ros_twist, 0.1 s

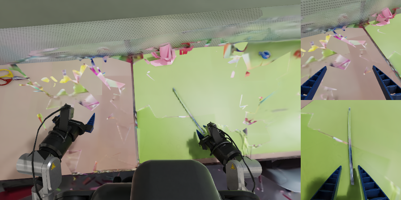R 286 -224 30, 62 36 -69, 51 -86 1, 36. L 341 317 172, 79 -21 -58, -25 -97 1, 101. Camera 152 0 1023, 28 2 -96, 0 -100 -2

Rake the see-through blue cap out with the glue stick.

right_twist: {linear: {x: -0.003, y: 0.001, z: -0.007}, angular: {x: 0.00, y: 0.00, z: 0.00}}
right_gripper: {position: 0.035}
left_twist: {linear: {x: 0.000, y: 0.000, z: 0.000}, angular: {x: 0.00, y: 0.00, z: 0.00}}
left_gripper: {position: 0.101}
